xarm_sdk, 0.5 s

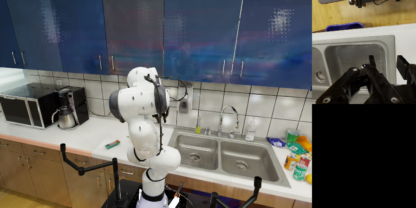R 358 50 544, -3 -25 -97, 12 96 -25, 40. Camera -700 -216 1102, 89 26 -37, 28 -96 0
arm.set_servo_cartesian([357.8, 49.8, 544.0, -165.4, 0.2, 173.2])
arm.set_gripper_position(388)

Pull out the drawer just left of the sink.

arm.set_servo_cartesian([347.8, 102.3, 471.7, -151.9, -3.8, 181.6])
arm.set_gripper_position(385)
